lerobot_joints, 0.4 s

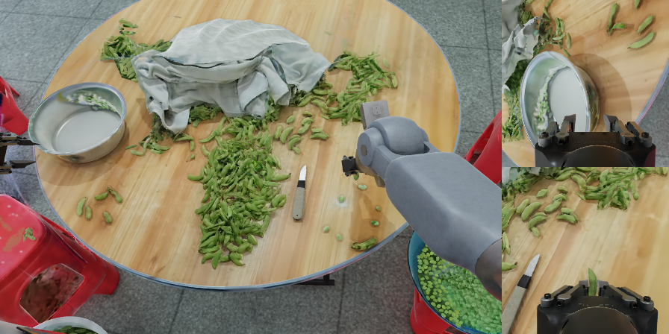R joints 24 54 -76 74 101 -41 13, 662 -139 53, 40 22 -89, 48 -88 0, 13. L joints 110 -28 -76 -100 19 -14 45, 418 556 109, 65 -7 -76, -76 6 -65, 42. Camera 100 -210 851, 50 30 -81, 40 -91 -9
{"right_j1.pos": 24.4, "right_j2.pos": 54.4, "right_j3.pos": -75.7, "right_j4.pos": 74.3, "right_j5.pos": 101.4, "right_j6.pos": -40.5, "right_j7.pos": 13.1, "right_grip.pos": 12, "left_j1.pos": 110.0, "left_j2.pos": -27.8, "left_j3.pos": -76.4, "left_j4.pos": -100.4, "left_j5.pos": 18.9, "left_j6.pos": -14.2, "left_j7.pos": 44.7, "left_grip.pos": 41}

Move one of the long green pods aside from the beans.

{"right_j1.pos": 23.6, "right_j2.pos": 67.4, "right_j3.pos": -74.7, "right_j4.pos": 61.3, "right_j5.pos": 122.6, "right_j6.pos": -36.5, "right_j7.pos": 33.1, "right_grip.pos": 8, "left_j1.pos": 110.0, "left_j2.pos": -27.8, "left_j3.pos": -76.4, "left_j4.pos": -100.4, "left_j5.pos": 18.9, "left_j6.pos": -14.2, "left_j7.pos": 44.7, "left_grip.pos": 40}
